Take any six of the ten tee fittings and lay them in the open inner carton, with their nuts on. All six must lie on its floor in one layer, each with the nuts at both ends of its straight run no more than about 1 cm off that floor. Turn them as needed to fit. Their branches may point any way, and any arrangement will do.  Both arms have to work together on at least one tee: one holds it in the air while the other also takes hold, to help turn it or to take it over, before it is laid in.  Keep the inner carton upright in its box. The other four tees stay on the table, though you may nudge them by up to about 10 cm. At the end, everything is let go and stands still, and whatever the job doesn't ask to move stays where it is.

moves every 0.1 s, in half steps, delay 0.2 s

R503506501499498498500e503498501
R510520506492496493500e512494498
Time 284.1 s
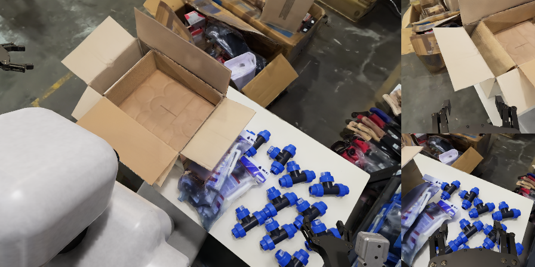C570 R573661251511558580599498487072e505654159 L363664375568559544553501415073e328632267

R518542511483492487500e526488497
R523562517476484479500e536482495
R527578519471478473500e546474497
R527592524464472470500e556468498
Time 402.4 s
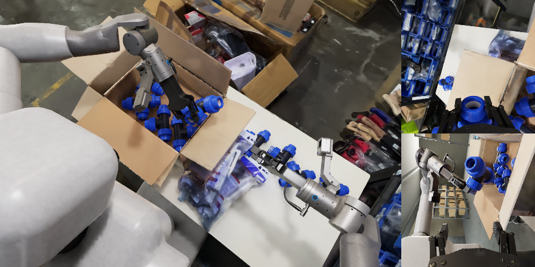C570 R533659295423512563520598505072e559617186 L491671324546566440425565514037e382619347

L497502511
hold
hold
hold
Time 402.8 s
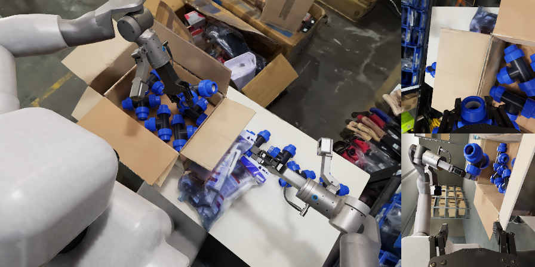C570 R533659295423512563520598505072e559617186 L488672334544575450424560523037e382616347

L497512506504500502490e503500501
L485542518513504511490e508498502
L469578534525508520490e515496503
L452602553538512527490e521494504
L439608567546516532490e523492503
L432600575547518533490e525492504
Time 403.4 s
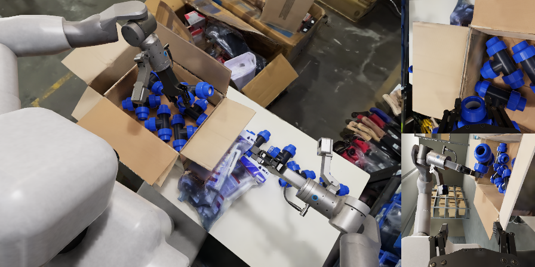C570 R533659295423512563520598505072e559617186 L484683340534585460419548535037e384615348

L433586580544520533490e525492504
L438566577539518528490e523492503
L452544564533514522490e517492502
L470524540520508514490e510494501
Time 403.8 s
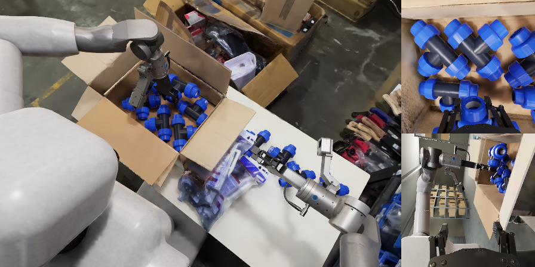C570 R533659295423512563520598505072e559617186 L470703357509599489419514556037e388614348

L487508514507504505490e504498500
L496502505
hold
hold
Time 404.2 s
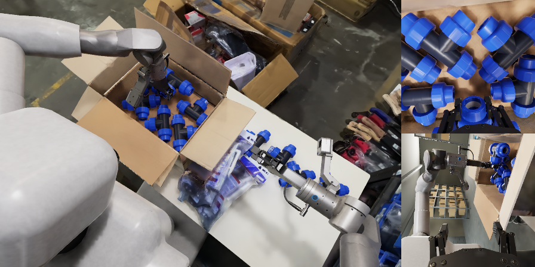C570 R533659295423512563520598505072e559617186 L465707364501600501421500562037e390613349

hold
L504502511
L511506519
L510514517
L508522509
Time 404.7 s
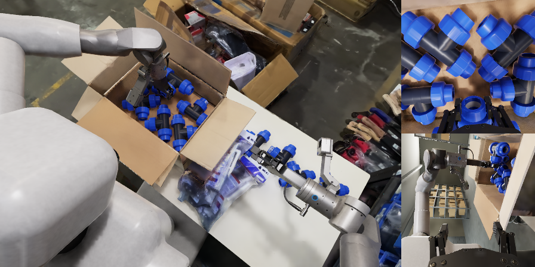C570 R533659295423512563520598505072e559617186 L466708366501600501421500562037e391613349

L502526503e517502502
L502526499e514502501
L498526504
L500526500
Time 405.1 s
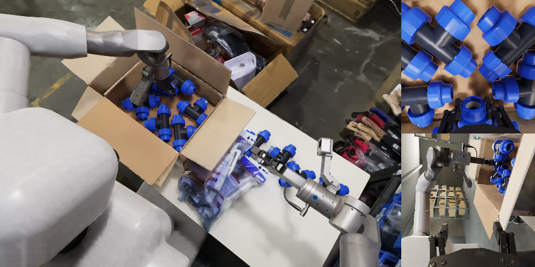C570 R533659295423512563520598505072e559617186 L467712367501600501421501562037e393614349

L499528498
L500528500
L500528500
L499528498
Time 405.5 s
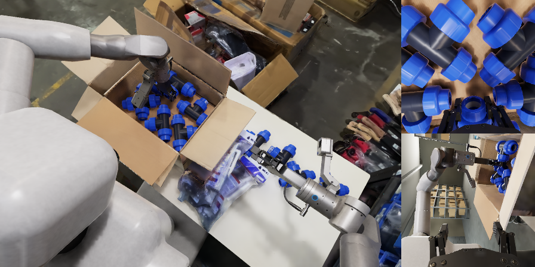C570 R533659295423512563520598505072e559617186 L467716367501600501421500562037e394616349

L499528498
L499530498
L499522498
L499516498
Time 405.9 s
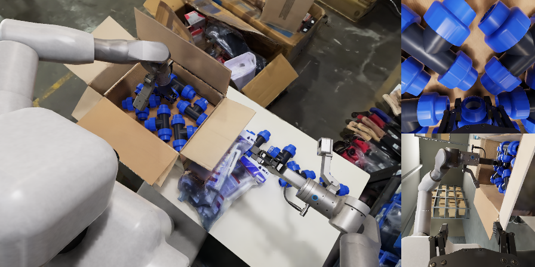C570 R533659295423512563520598505072e559617186 L467722367501600501421500562037e395619349

L500508500500498500514
L500506500500498500511
L500502500499500503509
hold
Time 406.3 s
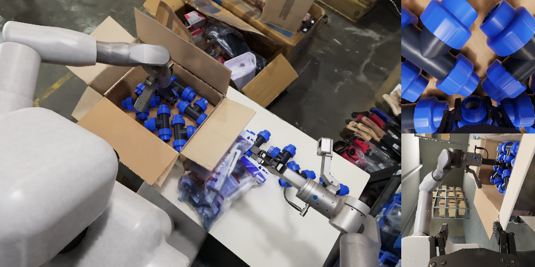C570 R533659295423512563520598505072e559617186 L467724367501600501421500561042e396620349

hold
hold
hold
L497492499
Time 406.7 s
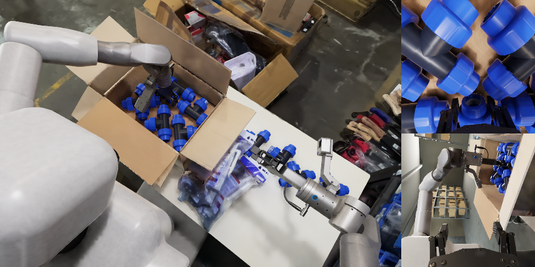C570 R533659295423512563520598505072e559617186 L467724367500600501421500562047e397620349

L500484500
L501476502
L501474502
L502474499
L502474499
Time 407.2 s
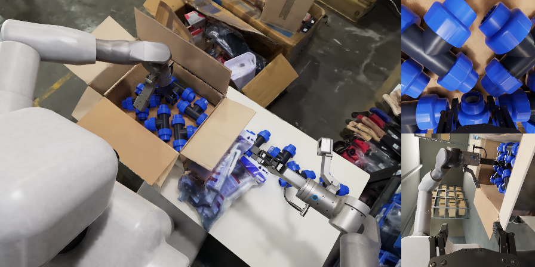C570 R533659295423512563520598505072e559617186 L467721367500600500421500561047e396619349

L503474501
L503474501
L503474501501500497526
L501474502501500497526
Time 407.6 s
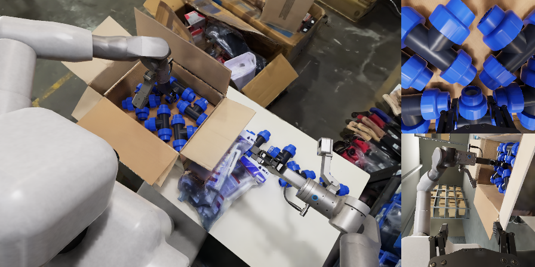C570 R533659295423512563520598505072e559617186 L467717367500600500421500561047e395616349

L501474502500500500516
L503474501
L503474501
L502474499
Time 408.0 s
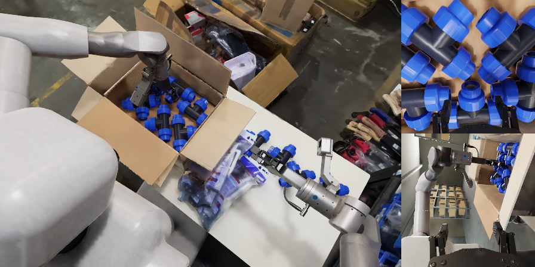C570 R533659295423512563520598505072e559617186 L466712367500600500421500561071e394614349

L503484501
L503492501
hold
hold
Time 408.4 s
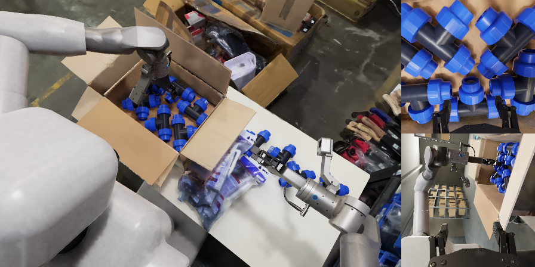C570 R533659295423512563520598505072e559617186 L467709367500600501421500561071e392612349

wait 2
L503464501498500492500e477486497
L504390495494498473500e427460484
L505328493492498458500e388446469
L504346491495500464500e403460468
L502426496499502482500e455482482
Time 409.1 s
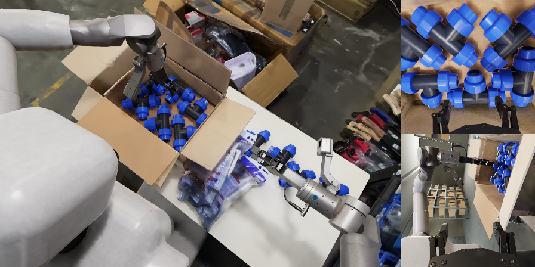C570 R533659295423512563520598505072e559617186 L467695365512599497421512561071e386608347

L501484497
hold
hold
hold
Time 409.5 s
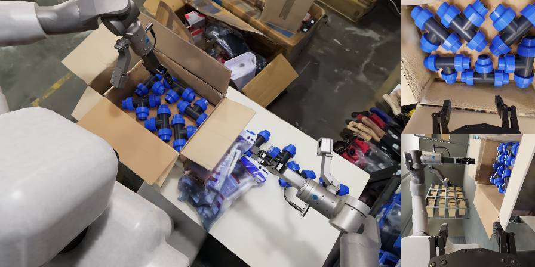C570 R533659295423512563520598505072e559617186 L467680364524597495424522561071e376603344

hold
hold
hold
hold
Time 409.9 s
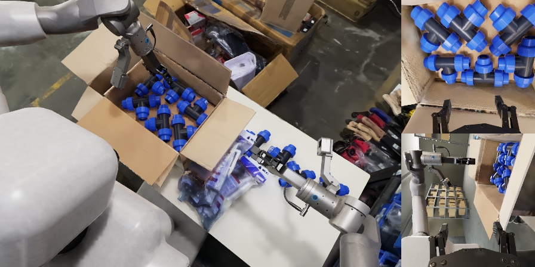C570 R533659295423512563520598505072e559617186 L467680364524597495424522561071e376603344

hold
hold
hold
hold
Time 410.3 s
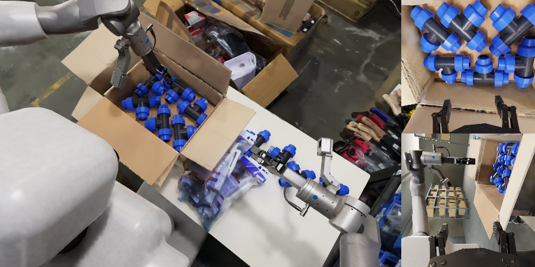C570 R533659295423512563520598505072e559617186 L467680364524597495424522561071e376603344

hold
hold
hold
hold
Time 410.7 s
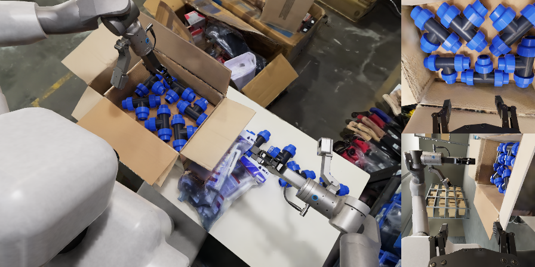C570 R533659295423512563520598505072e559617186 L467680364524597495424522561071e376603344

done
